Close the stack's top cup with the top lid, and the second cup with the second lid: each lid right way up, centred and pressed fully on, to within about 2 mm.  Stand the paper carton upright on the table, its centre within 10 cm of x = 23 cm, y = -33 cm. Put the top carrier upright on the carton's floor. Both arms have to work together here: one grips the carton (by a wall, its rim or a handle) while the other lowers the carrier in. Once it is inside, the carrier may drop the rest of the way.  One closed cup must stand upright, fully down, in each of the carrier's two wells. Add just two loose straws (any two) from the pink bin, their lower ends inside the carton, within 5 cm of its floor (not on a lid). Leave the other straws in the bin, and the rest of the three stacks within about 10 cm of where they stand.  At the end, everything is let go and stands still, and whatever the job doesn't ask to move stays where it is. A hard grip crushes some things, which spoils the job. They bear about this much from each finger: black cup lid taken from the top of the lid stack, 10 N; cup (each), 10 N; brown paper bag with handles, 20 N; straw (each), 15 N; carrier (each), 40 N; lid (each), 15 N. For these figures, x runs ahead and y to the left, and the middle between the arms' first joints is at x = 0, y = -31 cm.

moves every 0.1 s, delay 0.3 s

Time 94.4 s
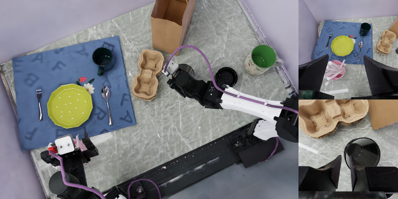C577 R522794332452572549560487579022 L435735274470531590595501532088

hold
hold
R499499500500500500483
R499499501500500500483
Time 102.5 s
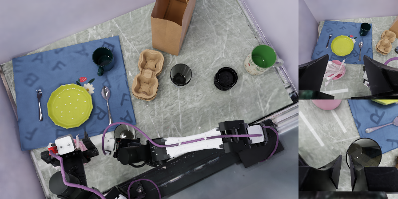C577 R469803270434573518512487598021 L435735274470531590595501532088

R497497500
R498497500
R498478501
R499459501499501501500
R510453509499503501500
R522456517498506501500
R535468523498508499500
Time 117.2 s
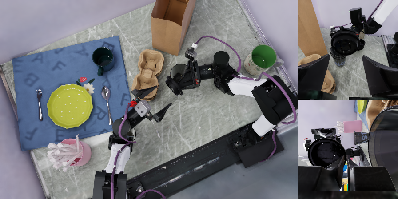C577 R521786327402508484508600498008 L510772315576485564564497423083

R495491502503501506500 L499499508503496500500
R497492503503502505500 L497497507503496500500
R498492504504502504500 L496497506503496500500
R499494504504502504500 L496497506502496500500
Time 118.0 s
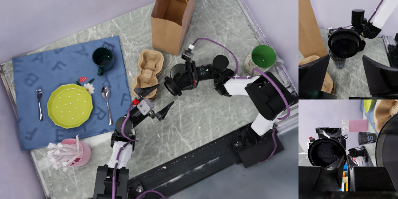C577 R519784326402501483502600496008 L512773317575484564564497423083

R500499502 L498500502
hold
hold
hold
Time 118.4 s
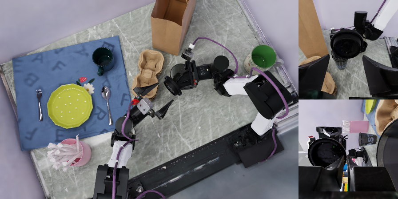C577 R519784326401499483500600498008 L511773318574483565566498425083

hold
L505500501
L509499503500501499500
L511498504
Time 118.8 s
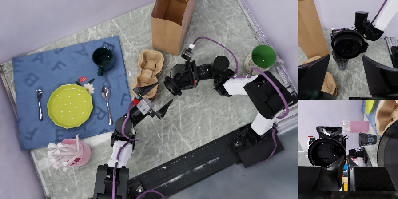C577 R519784326401499483499600498008 L511772319573483566567499425083

L510498505
L508497506
L507497506
L508498507
L507499507
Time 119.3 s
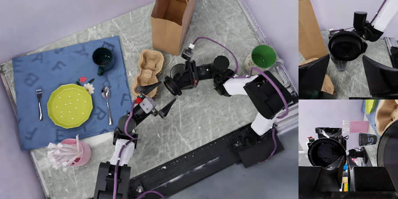C577 R519784326401499483499600498008 L514772320574482565566499425083

L505500505
L503501503
L501502501
L501502501
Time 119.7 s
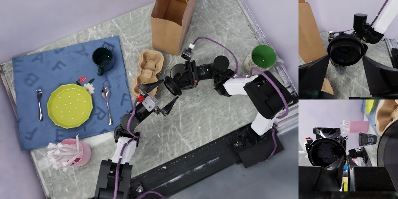C577 R519784326401499483499600498008 L516771322574481565566499425083

L501502500
L501502500
L501502500
L501502500
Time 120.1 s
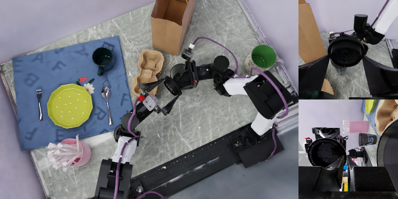C577 R519784326401499483499600498008 L516771322574481565566500425083

hold
hold
hold
hold
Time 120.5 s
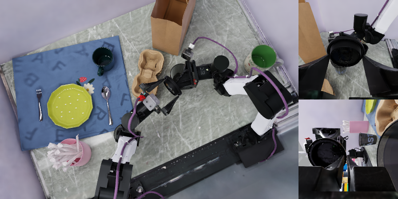C577 R519784327401499483499600498008 L517772322574482565566499425083

L500499500501500500495
L500498500501500499495
L500498500501500499494
L500498500501500500494
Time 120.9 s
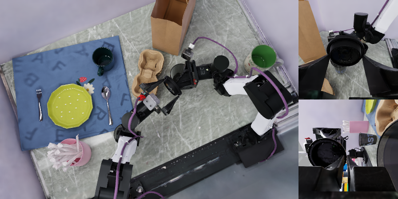C577 R519784327401499483499600498008 L517772322574482565566498425082

L500498500501500500494
L500498500501500500495
hold
hold
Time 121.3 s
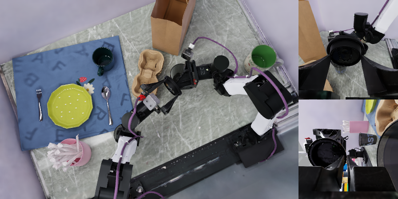C577 R519784327401499483499600498008 L517772322574482565566498425075

hold
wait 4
R500500500500500500514
R500500500500500500514
R500500500500500500511
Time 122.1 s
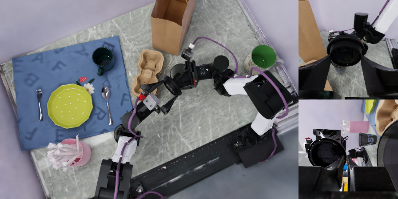C577 R519784327401499483499600498008 L517772322574482565566498425073

hold
hold
hold
hold
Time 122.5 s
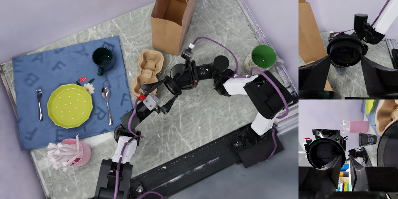C577 R519784327401499483499600498022 L517771322574482565566499425073

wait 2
R512499509502500498500 L492502492497499501500
R523499519504500497500 L483503484494498503500
R526499520504500497500 L480503482493498504500
R525494513511499494500 L477506479487496507500
R520491501517496490500 L475513481481493510500
R516489494522495487500 L474524480473492512500
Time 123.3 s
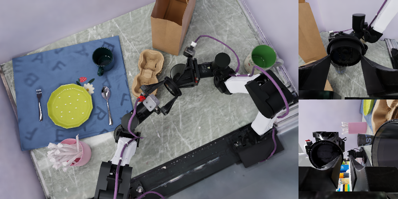C577 R522785331401501486502600497022 L516770320574483565566499425073

R516492494523495485500 L472530479470490514500
R517504492521497482500 L470535481467489515500
R516513492518498479500 L469535482467488515500
R516514491518499478500 L468533480467488515500
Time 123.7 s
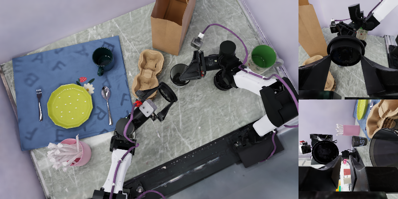C577 R526781335401509488508599510022 L512766315573490568568500427073

R515509491520499479500 L468533478467488515500
R514505491522499480500 L468531475467488515500
R512504490523499480500 L468530473468488515500
R509503491523499481500 L467528470469489516500
